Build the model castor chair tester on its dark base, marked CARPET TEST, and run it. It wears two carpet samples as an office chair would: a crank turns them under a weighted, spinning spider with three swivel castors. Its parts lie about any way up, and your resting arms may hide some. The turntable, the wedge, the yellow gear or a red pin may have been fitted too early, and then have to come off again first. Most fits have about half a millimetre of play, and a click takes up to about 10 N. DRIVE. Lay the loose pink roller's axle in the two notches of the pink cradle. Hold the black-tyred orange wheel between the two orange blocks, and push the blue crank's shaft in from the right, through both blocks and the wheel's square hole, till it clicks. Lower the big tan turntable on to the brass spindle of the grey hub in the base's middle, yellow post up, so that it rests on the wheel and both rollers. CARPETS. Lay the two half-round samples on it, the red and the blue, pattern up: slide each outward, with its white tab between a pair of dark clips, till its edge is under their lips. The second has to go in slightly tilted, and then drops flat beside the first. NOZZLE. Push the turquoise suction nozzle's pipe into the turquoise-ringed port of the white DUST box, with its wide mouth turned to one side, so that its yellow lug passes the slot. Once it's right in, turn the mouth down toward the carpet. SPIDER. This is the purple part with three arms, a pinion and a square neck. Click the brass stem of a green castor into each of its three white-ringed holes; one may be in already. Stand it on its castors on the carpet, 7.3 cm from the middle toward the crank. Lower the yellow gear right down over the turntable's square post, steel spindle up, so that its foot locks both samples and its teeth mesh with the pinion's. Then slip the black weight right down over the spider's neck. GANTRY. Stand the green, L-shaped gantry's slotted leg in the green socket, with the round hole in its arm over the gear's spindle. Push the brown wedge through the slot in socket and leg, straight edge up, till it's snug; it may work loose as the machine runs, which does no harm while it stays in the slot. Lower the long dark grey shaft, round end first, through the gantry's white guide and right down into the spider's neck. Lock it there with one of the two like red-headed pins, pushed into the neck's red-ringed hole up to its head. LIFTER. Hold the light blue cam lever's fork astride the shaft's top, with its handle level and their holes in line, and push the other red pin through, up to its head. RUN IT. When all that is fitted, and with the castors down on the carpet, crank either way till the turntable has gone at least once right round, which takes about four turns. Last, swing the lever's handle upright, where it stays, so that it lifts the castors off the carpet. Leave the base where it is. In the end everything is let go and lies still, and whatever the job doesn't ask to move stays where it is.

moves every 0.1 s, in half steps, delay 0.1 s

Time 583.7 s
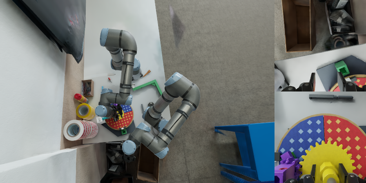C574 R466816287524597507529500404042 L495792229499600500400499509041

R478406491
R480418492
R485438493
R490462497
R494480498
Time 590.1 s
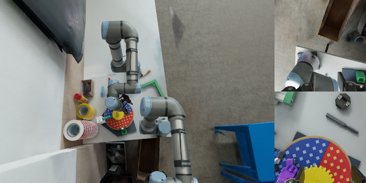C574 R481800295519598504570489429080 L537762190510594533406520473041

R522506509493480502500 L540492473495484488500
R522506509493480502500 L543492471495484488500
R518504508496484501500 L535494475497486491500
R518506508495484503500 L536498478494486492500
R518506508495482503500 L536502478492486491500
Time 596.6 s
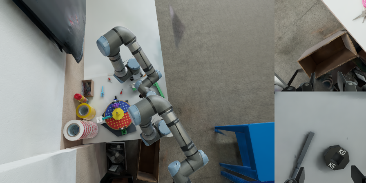C574 R532834310500600498577501564080 L576792174500600500443500418041

R521512507502490501500
R520512504502490501500
R520510504502490501500
R518508503500492500500
R518506503500492500500
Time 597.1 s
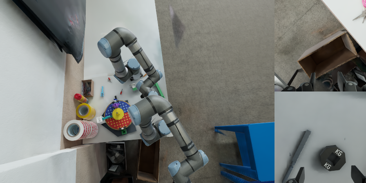C574 R535836311500600499573501568080 L576792174500600500443500418041

R516506503500492500500
R514506502500494500500
R511506504500494500500
R510506503
R510504503500496500500
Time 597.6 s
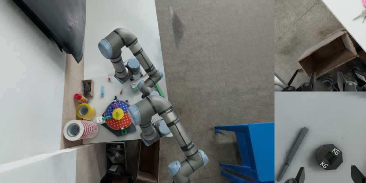C574 R537837311500600499571501571080 L576792174500600500443500418041

R508504502
R508504502500496500500
R508504502
R508504502500494500500
R508504502
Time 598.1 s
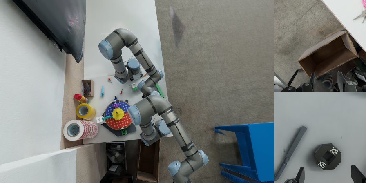C574 R538837312500600499569501572080 L576792174500600500443500418041

R508504502
R508504502500496500500
R508504502
R508504502500496500500
R506504502
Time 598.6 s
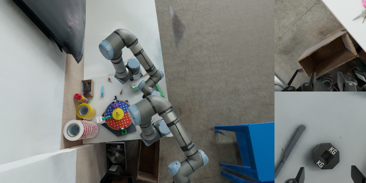C574 R539838312500600499568501574080 L576792174500600500443500418041

R504502501
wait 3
R502514501
R500526500
R500536500
R500542500
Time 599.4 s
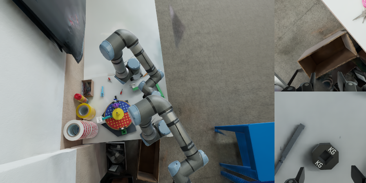C574 R540839312500600499567501574080 L576792174500600500443500418041

R500540500
R500538500
R500538500500498500500
R500536500
R498534499
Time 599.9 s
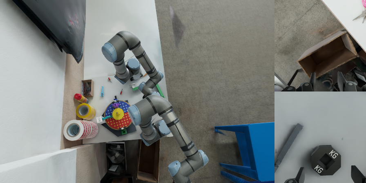C574 R540845312500600499567501575080 L576792174500600500443500418041

R497532501
R497528501
R498522499
R500518500
R500518500
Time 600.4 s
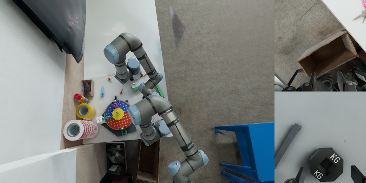C574 R539850313500600499566501575080 L576792174500600500443500418041

R500518500
R500518500
R500516500
R500514500
R500514500
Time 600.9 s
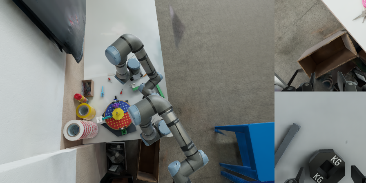C574 R540853312500600499566501575080 L576792174500600500443500418041

R500512500
R500512500
R500510500
R498508499
R498508499
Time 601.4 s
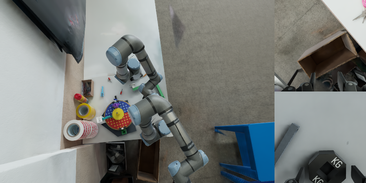C574 R540854313500600499566501575080 L576792174500600500443500418041

R498508499
R498508499
R500508500
R500508500
R500508500
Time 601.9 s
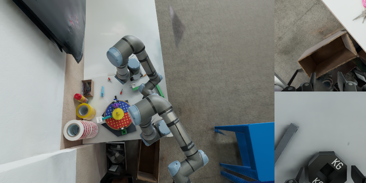C574 R540856313500600499566501575080 L576792174500600500443500418041

R500508500
R498508499
R498508499
R498506499
R498504499
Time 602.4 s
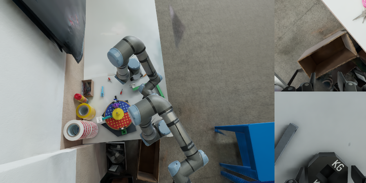C574 R539857313500600499566501575080 L576792174500600500443500418041

R500502500502500501460
R501500498502500501460
R501500498500500500460
hold
R501498498500500500460
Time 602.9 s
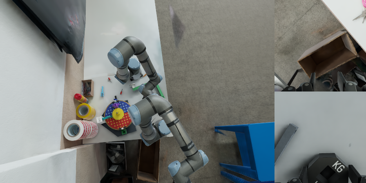C574 R539857313499600500566501575068 L576792174500600500443500418041

R501498498500500500460
R501498498500500500460
R500500500500500500460
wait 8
R500470500
R500442500
R484412505500510500490
